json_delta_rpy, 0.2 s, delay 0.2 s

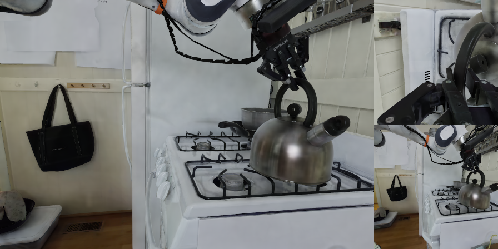R 467 -669 273, 37 -49 -79, -47 63 -61, 22. Camera -108 -661 251, 88 44 -17, 45 -89 4

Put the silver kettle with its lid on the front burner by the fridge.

{"arm": {"position": {"x": 0.6, "y": -0.6, "z": 0.2}, "rotation": {"roll": -0.1, "pitch": -0.2, "yaw": 0.0}, "grip": 0.00}}
